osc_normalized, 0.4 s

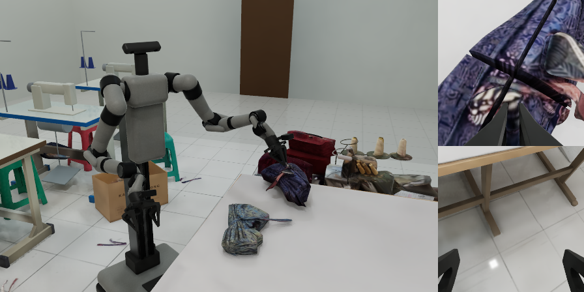R 486 -280 150, 76 -10 -64, 3 -98 18, 89. L 563 392 245, 66 4 -75, 9 -100 2, 9. Base. Camera 1610 -896 922, -71 61 -34, 65 76 0

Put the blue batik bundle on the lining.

[0.000, 0.000, 0.000, 0.000, 0.000, 0.000, -0.98, 0.167, -0.106, -0.143, 0.014, 0.005, -0.021, 1.00, 0.000, 0.000, 0.000]
